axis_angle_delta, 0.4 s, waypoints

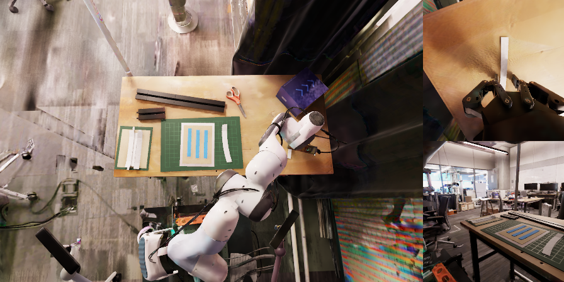R 533 -513 12, -2 2 -100, 28 96 1, 37. Camera 225 -60 1308, 24 -1 -97, -3 -100 0

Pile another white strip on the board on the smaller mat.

position: 0.2 -0.3 -0.3; rotation: -0.73 -0.69 -0.01 1.6; gripper: 0.0
